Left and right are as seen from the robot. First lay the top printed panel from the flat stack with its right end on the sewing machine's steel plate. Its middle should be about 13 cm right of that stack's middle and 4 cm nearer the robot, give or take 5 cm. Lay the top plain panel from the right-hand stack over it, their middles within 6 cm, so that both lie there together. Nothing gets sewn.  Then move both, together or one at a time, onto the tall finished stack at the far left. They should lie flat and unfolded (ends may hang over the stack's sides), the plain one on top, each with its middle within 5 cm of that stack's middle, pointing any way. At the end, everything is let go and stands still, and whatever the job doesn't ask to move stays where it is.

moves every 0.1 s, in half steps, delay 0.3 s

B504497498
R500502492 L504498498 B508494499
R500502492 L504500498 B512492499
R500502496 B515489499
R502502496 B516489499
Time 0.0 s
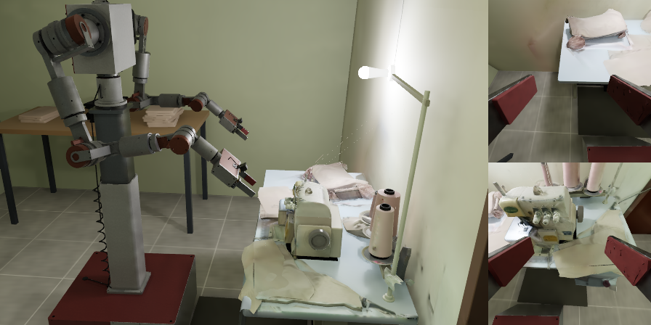C520 R511662618575566499495504400084e373627619 L505675825575566496493501400084e367630838 E500550

R502500496 B517488499
R500500496 B517488499
B517488499
B517488498
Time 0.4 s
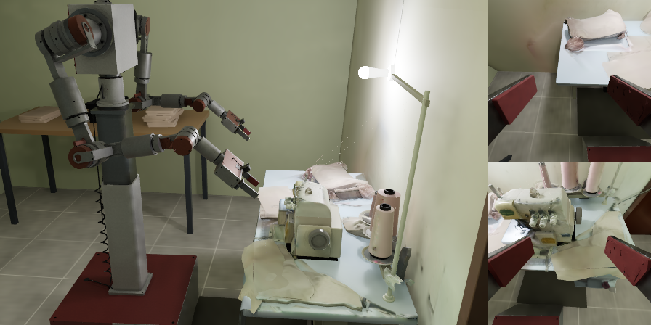C520 R514662616575566499495504400084e376627616 L508675822575566496493501400084e370630836 E500550

B517488498
B517488498
B517488499
B516489499
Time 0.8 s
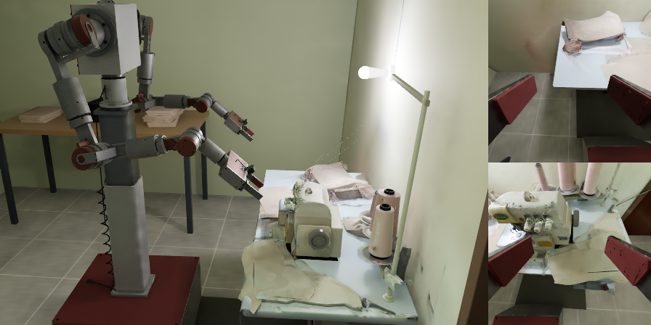C520 R517662612575566498494504400084e380627613 L512675819575566496493501400084e374630833 E500550

B516489499
B516489499
B517488498
B517488498
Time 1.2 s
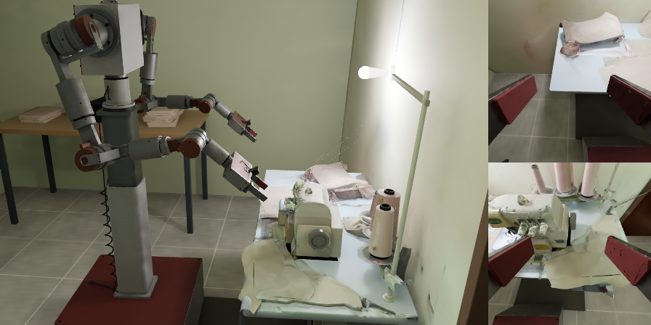C520 R521662609575566498494504400084e383627610 L516675815575566495493501400084e378630830 E500550

B517488499
B517488499
B517488499
B517488498
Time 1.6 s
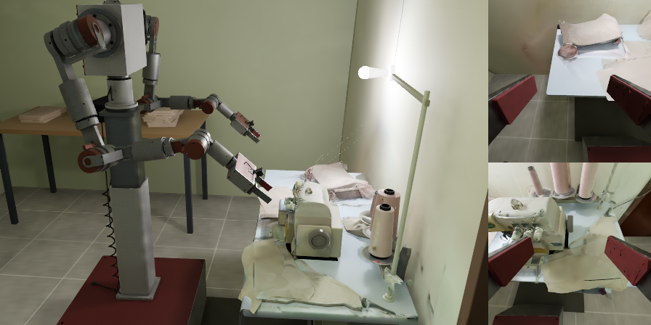C520 R525662605575566498494504400084e387627607 L520675812575566495493501400084e382630827 E500550

B517488498
B517488499
B517488499
B516489499
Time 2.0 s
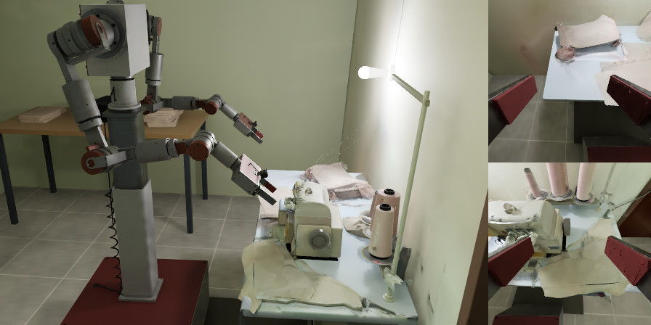C520 R528662602575566498494504400084e391627604 L524675809575566495492501400084e386630824 E500550

B516489499
B516489498
B517488498
B517488498
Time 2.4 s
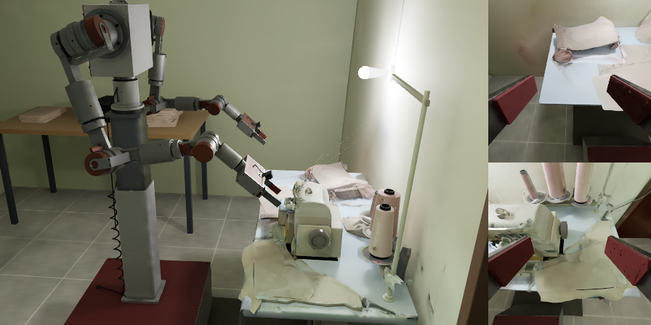C520 R532662598575566498493504400084e394627601 L528675805575566495492501400084e390630820 E500550

B517488499
B517488499
B517488499
B517488498
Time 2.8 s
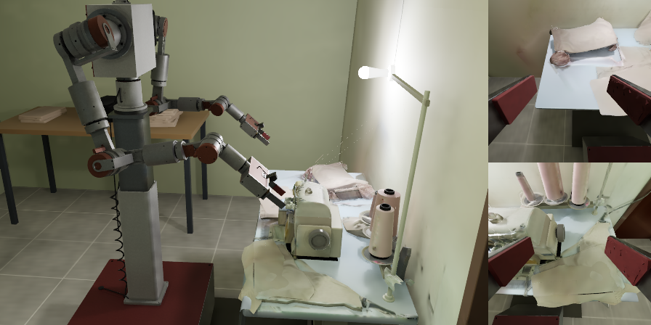C520 R536662595575566498493504400084e398627598 L533675802575566495492501400084e394630817 E500550

B517488498
B517488499
B517488499
B517489499
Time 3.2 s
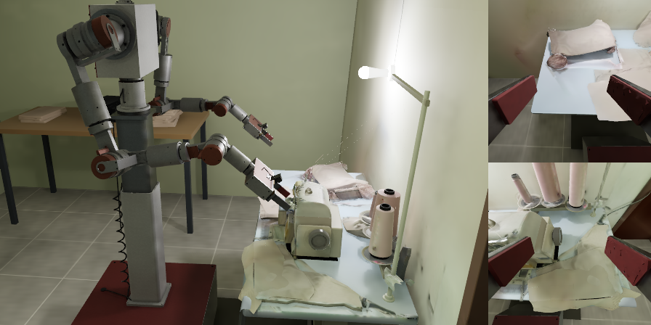C520 R539662592575566497493504400084e402627594 L537675798575566495492501400084e399630814 E500550

B517489499
B516489498
B516488498
B516488498
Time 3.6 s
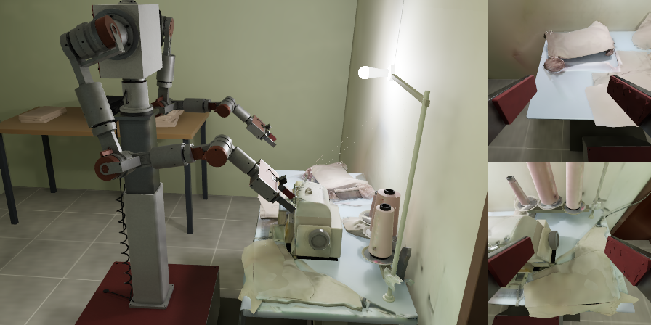C520 R543662588575566497493504400084e405627591 L541675795575566495491501400084e403630811 E500550

B517488499
B517488499
B517488499
B517488499
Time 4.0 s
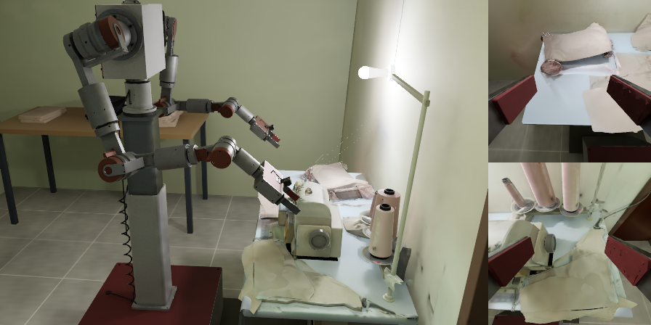C520 R547662585575566497493504400084e409627588 L545675792575566494491501400084e407630808 E500550

B517488498
B517488498
B517489499
B517489499
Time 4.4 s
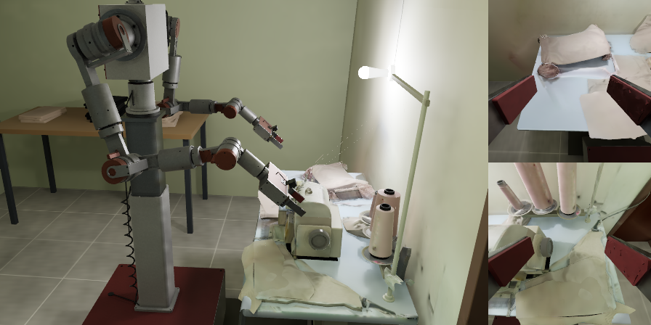C520 R550662581575566497492504400084e412627585 L549675788575566494491501400084e411630805 E500550

B517489499
B517488498
B516488498
B516488498
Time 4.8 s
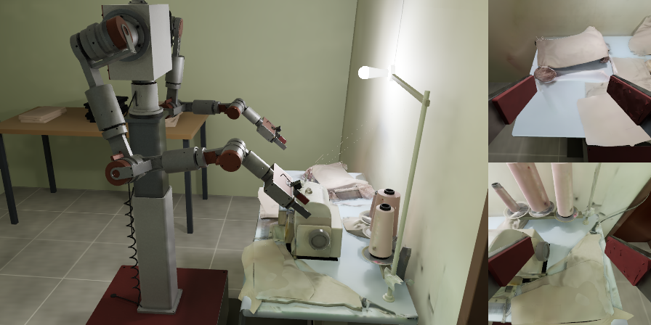C520 R554662578575566497492504400084e416627582 L553675785575566494491501400084e415630802 E500550

B516488499
B517488499
B517488499
B517488499
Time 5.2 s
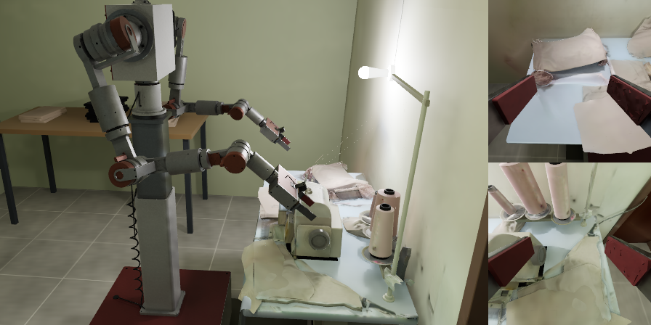C520 R557662574575566497492504400084e420627578 L557675781575566494491501400084e419630798 E500550

B517488498
B517489498
B517489498
B517489499
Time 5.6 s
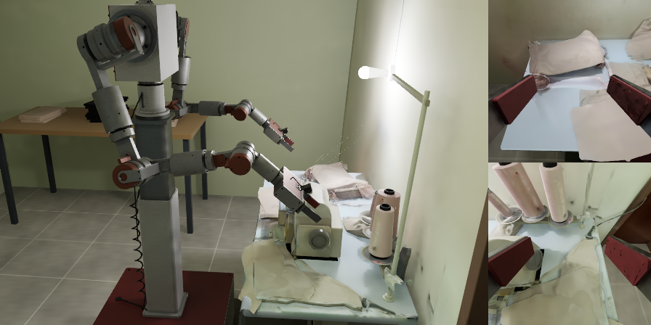C520 R561662571575566497492504400084e423627575 L561675778575566494490501400084e423630795 E500550

B517488499
B517488499
B517488499
B517488498
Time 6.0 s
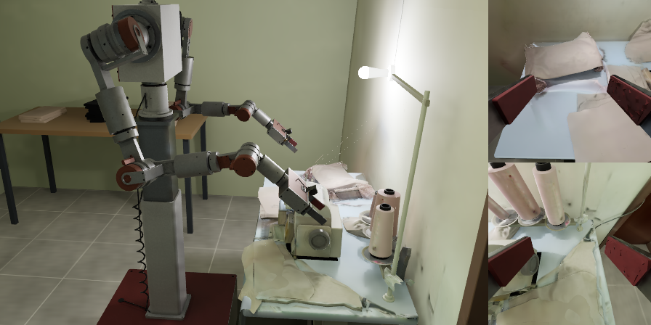C520 R565662567575566496492504400084e427627572 L565675774574566494490501400084e427630792 E500550

B517488498
B517488499
B517488499
B516488499
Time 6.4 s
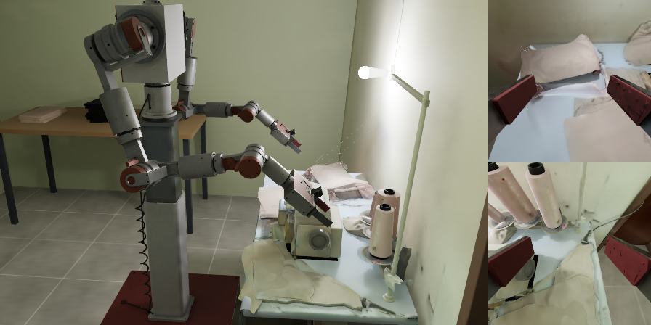C520 R568662564575566496491504400084e431627569 L569675771574566493490501401084e431630789 E500550

B516489498
B516489498
B517489498
B517488499
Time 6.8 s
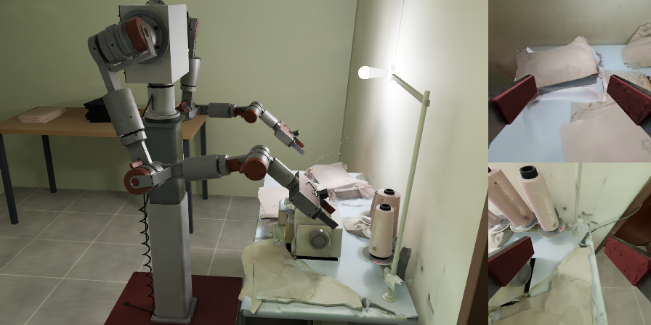C520 R572662560575566496491504400084e434627566 L573675767574566493490501401084e435630786 E500550

B517488499
B517488499
B517488499
B517488499
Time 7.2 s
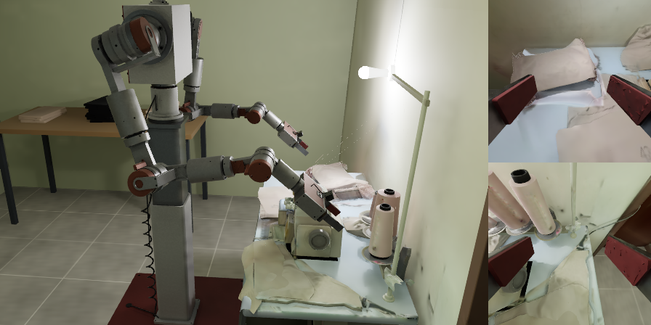C520 R575662557575566496491504401084e438627563 L577675764574566493490501401084e439630782 E500550

B517488498
B517488498
B513491499
B509494499
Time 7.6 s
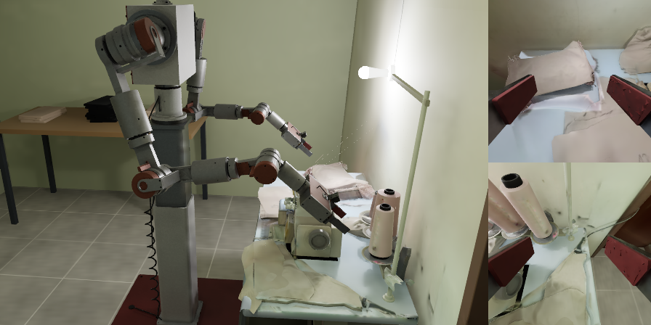C520 R579662553575566496491504401084e441627559 L581675760574566493489501401084e443630779 E500550

B505497499
hold
hold
hold
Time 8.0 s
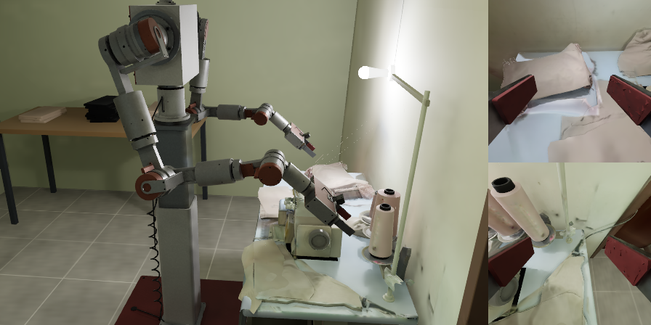C520 R582662550575566496490504401084e444627557 L584675757574566493489501401084e447630777 E500550

hold
R490506501500500502500 L493504491496498502500
R480512500500500504500 L486510479495498507500
R458526498501500510500 L472520458489496513494
R440536498499500514500 L458526442483494516494
R421548497500498516500 L446534423480492520492
